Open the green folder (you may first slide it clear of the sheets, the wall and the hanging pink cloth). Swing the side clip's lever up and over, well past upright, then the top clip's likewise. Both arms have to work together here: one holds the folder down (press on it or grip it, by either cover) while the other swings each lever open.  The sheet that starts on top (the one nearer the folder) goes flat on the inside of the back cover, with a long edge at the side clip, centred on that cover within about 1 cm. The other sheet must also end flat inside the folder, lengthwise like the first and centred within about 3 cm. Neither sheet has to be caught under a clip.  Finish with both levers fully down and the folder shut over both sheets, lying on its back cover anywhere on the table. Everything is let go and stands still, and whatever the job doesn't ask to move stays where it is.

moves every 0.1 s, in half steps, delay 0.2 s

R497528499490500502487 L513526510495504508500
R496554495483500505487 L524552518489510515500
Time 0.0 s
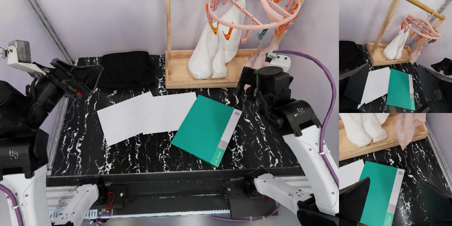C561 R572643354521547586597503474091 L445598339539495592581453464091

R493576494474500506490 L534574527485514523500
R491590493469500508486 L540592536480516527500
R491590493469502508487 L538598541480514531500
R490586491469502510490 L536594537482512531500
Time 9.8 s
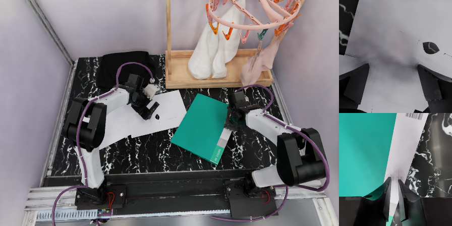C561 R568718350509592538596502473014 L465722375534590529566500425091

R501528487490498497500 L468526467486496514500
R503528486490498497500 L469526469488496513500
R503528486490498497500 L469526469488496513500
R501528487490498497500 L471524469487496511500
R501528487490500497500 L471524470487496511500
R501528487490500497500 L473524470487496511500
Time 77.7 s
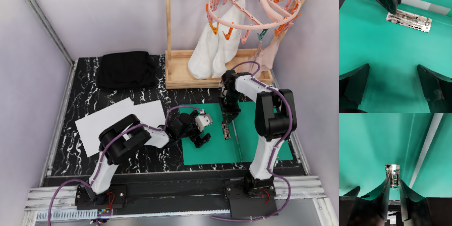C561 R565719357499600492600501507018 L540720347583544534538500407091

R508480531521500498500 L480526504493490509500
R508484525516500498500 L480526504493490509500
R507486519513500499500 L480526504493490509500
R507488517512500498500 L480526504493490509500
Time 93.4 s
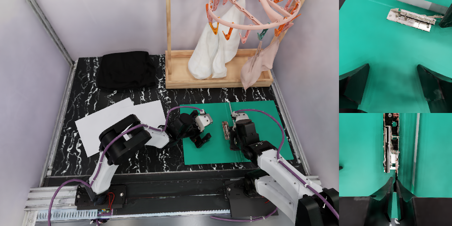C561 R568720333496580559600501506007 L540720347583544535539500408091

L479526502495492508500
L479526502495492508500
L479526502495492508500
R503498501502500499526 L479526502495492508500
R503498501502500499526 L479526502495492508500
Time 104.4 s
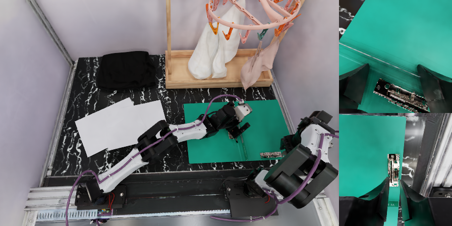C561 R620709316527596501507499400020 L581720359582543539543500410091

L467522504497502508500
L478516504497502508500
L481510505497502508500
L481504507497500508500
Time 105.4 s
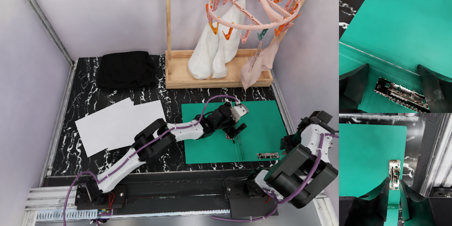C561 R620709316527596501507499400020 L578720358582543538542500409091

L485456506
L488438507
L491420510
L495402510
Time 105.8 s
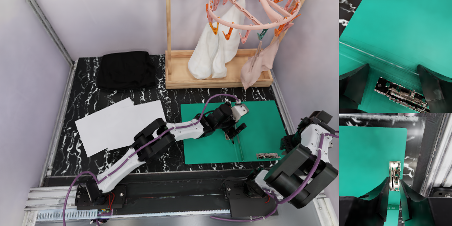C561 R620709316527596501507499400020 L576720358580547537542500409091

L502384512503500492500
L508384514506500487500
L514384518508500482500
L519386521511500479500
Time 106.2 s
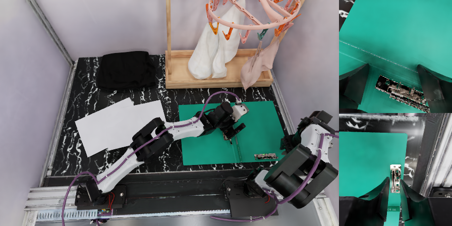C561 R620709316527596501507499400020 L573720356576555535542500409091

L524386523512500476500
L525384525511500474500
L527386524511500474500
L527386524513500473500
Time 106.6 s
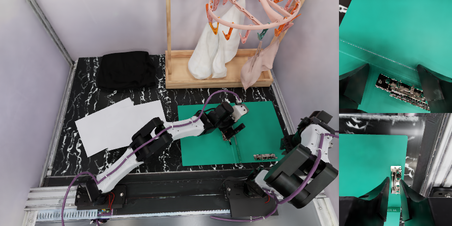C561 R620709316527596501507499400020 L572721356574558534542500409091

L530388523513500473500
L534392521514500471500
L536400516513502473500
L533424508512502476500
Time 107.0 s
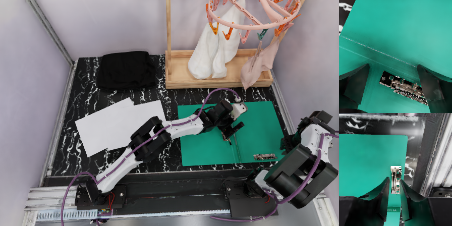C561 R620709316527596501507499400020 L571718357573558535543500410091

L527456504508502482500
L518488502505502490500
L508510499
L502518499
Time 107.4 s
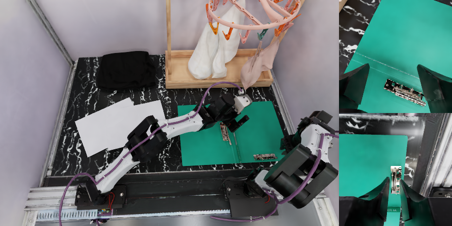C561 R620709316527596501507499400020 L574705359579548537543500409091

L500520500
L497524499
L495526498
L495526498
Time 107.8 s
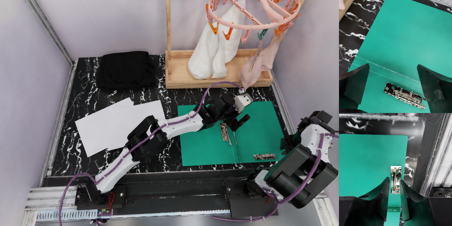C561 R620709316527596501507499400020 L575703360581545538542500409091

L495526498498500505500
L495526498
L495526498
R497506497499502503500 L509528495500500500500
R495512491498502507500 L522528491502500495500
R493518488499504509500 L532526490505500490500
R493520488500504511500 L535518486506500487500
R491516493502502510500 L537506484506500487500
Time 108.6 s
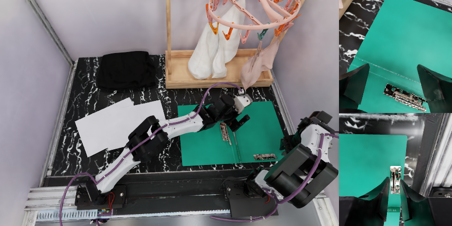C561 R620710315527596500506498400020 L576706360581545538542500409091

R492510501503498507500 L530496484506500489500
R491508504503498507500 L528492485506498489500
R491508504503498507500 L526494490506498489500
R490510502504500509500 L526498490505498492500
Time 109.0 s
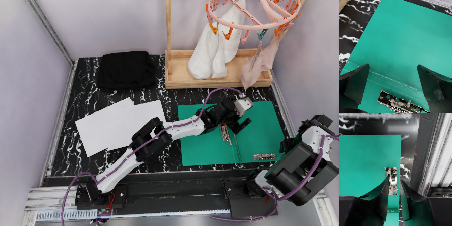C561 R620712313524597498504497400020 L580708359584540537541499409091

R489512500504500509500 L525504488505498492500
R489510500504500509500 L525504488504498494500
R490508502503500507500 L522496489504498494500
R493504505505500507500 L519488493504498494500
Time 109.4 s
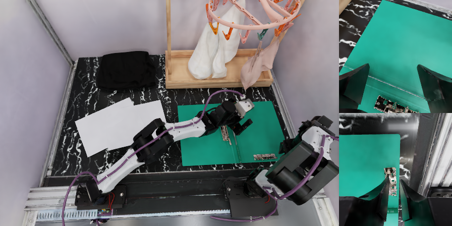C561 R620713312522597498504497400020 L582709358585537538541499409091

R493502505504500505500 L516480496504498494500
R493502505504498505500 L514478497504498494500
R491502505504498505500 L514480497504498494500
R493502505 L514480497504498494500
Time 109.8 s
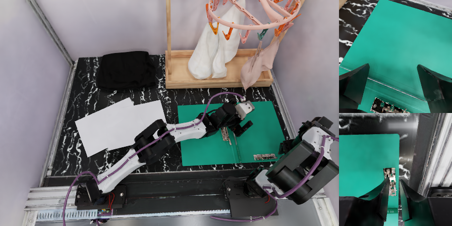C561 R619714312521598498503497400020 L583711357585536538541499409091

R495500504 L513482495
L511484496
L508488499
L503494501
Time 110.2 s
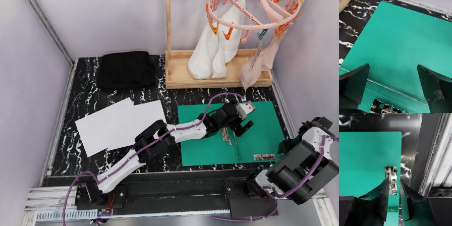C561 R619714313519598499504499400020 L584709357585535539542500409091

L500500504
L497506503
L497506503
L497504503
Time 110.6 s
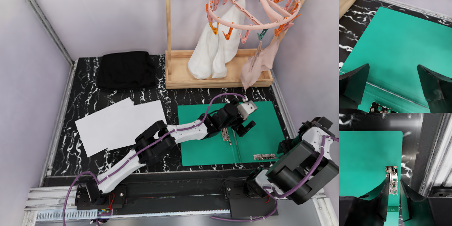C561 R618714313519598500504499400020 L585707357586533539542500409091

L497502503
L496502501
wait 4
L499520503497500508500
L499540503494500513500
L499558503492500518500
L496574500490500523500
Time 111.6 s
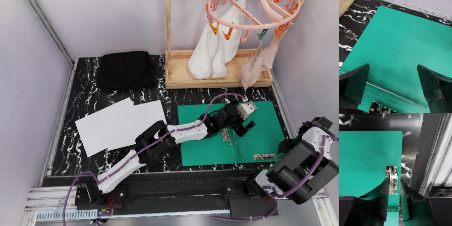C561 R618714313519598500504499400020 L585708357586533539542500409091

L490566497489500521500
L489556498492500518500
L488542496493500516500
L491534499494500513500
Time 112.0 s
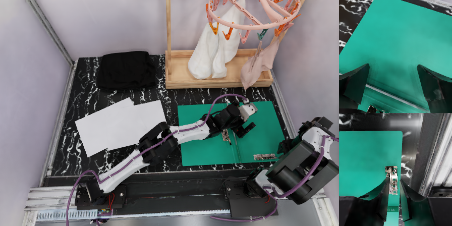C561 R618714313519598500504499400020 L586716357583540538542500409091

L494532500496500512500
L494530500495500510500
L490530497497500510500
L488530496497500508500
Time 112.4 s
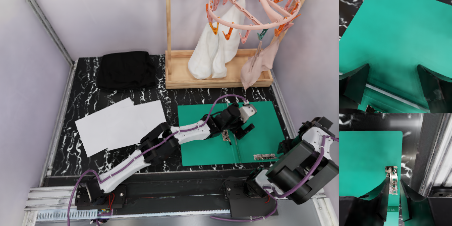C561 R618714313519598500504499400020 L586719357582544537542499409091

L486528497498500507500
L483534496498500507500
L483540494498500507500
L480542493497500510500
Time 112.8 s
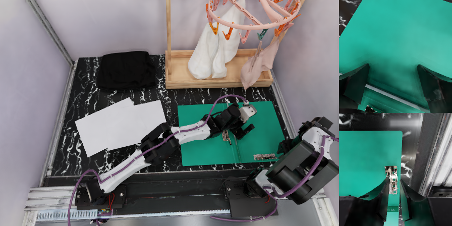C561 R618714313519598500504499400020 L586720357582544537542499409091

L480540493495500510500
L479542491494500513500
L477542492494500513500
L477542492494500513500
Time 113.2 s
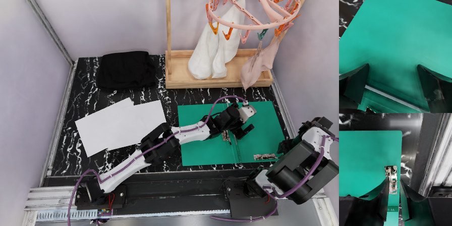C561 R618714313519598500504499400020 L586720357583542538542500409091

L477542492494500513500
L479540491494500513500
L479540491493500516500
L479540489493500516500
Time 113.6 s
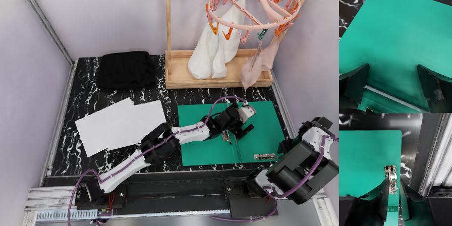C561 R618714313519598499504499400020 L586720357583540538542500409091

L479538491493502516500
L481536490493502516500
L484534491494500513500
L486534491494500513500
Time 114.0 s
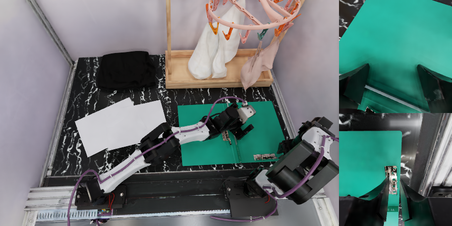C561 R618714313519598499504499400020 L586720357583540538542500409091

L486534492494500513500
L487532494495500510500
L487532494495500510500
L487532494495500510500
